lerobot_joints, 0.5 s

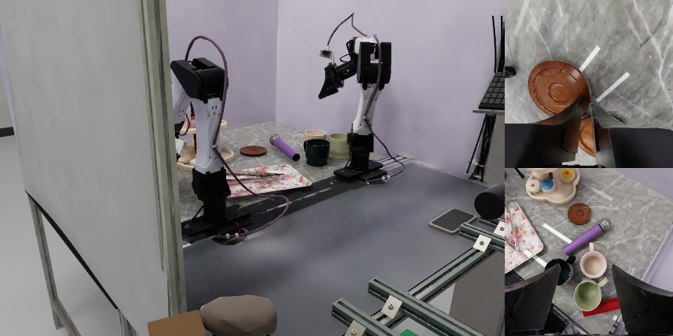R joints -43 66 66 -70 -60 -65, 240 -355 257, 72 51 -47, 58 -82 0, 87. L joints 2 89 40 -15 15 52, 312 304 24, 44 -24 -86, -74 -64 -20, 12. Camera -881 879 583, 73 -58 -36, -62 -78 0
{"right_j1.pos": -43.1, "right_j2.pos": 65.8, "right_j3.pos": 66.0, "right_j4.pos": -69.9, "right_j5.pos": -59.8, "right_j6.pos": -65.3, "right_grip.pos": 99, "left_j1.pos": 2.4, "left_j2.pos": 89.1, "left_j3.pos": 39.5, "left_j4.pos": -14.5, "left_j5.pos": 15.3, "left_j6.pos": 51.6, "left_grip.pos": 13}

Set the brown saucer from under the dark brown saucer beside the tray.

{"right_j1.pos": -43.1, "right_j2.pos": 65.8, "right_j3.pos": 66.0, "right_j4.pos": -69.9, "right_j5.pos": -59.8, "right_j6.pos": -65.3, "right_grip.pos": 100, "left_j1.pos": 2.3, "left_j2.pos": 83.2, "left_j3.pos": 47.2, "left_j4.pos": -30.5, "left_j5.pos": 15.9, "left_j6.pos": 51.7, "left_grip.pos": 0}
